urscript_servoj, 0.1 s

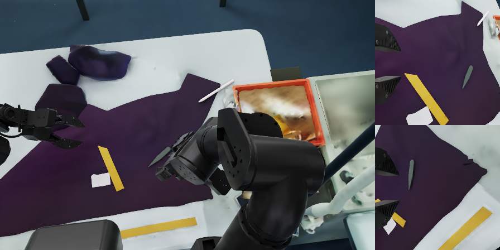R joints 19 -159 -2 -139 52 -7 1, 350 -169 150, 27 28 -92, -71 70 0, 43. L joints -45 40 -41 -93 -6 16 -76, 502 92 93, 11 -58 -81, -94 21 -28, 42. Camera -15 -182 1212, 41 -5 -91, -12 -99 0
servoj([0.3325, -2.7705, -0.0390, -2.4229, 0.9129, -0.1165, 0.0129]) # right
rq_move(154) # right
servoj([-0.7793, 0.6983, -0.7199, -1.6301, -0.1006, 0.2783, -1.3325]) # left
rq_move(156) # left

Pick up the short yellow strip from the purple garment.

servoj([0.3050, -2.7762, -0.0332, -2.4045, 0.9094, -0.1422, -0.0138]) # right
rq_move(152) # right
servoj([-0.9218, 0.6044, -0.8350, -1.4602, -0.1433, 0.0878, -1.4843]) # left
